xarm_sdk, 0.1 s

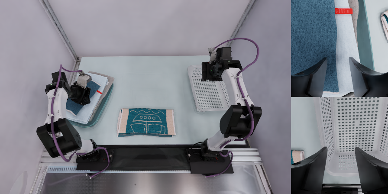R 384 -336 206, 55 0 -83, 1 -100 0, 56. L 287 368 156, 47 -30 -83, -51 -86 1, 46. Camera -172 10 943, 51 1 -86, 0 -100 -2
right.set_servo_cartesian([384.3, -335.8, 206.0, 179.7, -33.4, 0.7])
right.set_gripper_position(539)
left.set_servo_cartesian([287.3, 368.0, 155.9, 179.0, -34.1, -30.3])
left.set_gripper_position(438)

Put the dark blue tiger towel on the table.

left.set_servo_cartesian([293.3, 371.4, 141.6, 185.1, -34.6, -34.3])
left.set_gripper_position(437)
